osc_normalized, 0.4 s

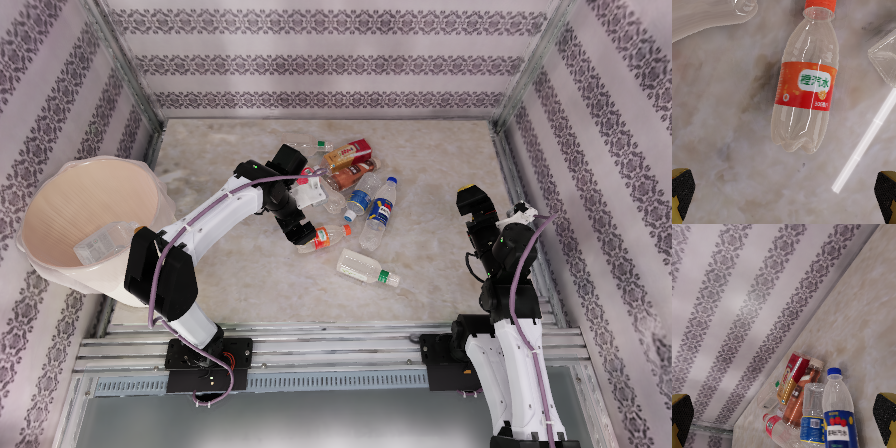R 258 -297 263, 98 6 -18, -12 -50 -85, 93. L 289 92 146, 18 -26 -95, -88 -48 -4, 92. Camera -181 25 950, 49 -3 -87, -3 -100 2

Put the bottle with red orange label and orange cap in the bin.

[0.000, 0.000, 0.000, 0.000, 0.000, 0.000, -1.00, 0.014, -0.059, -0.087, 0.002, 0.027, -0.063, -0.99]
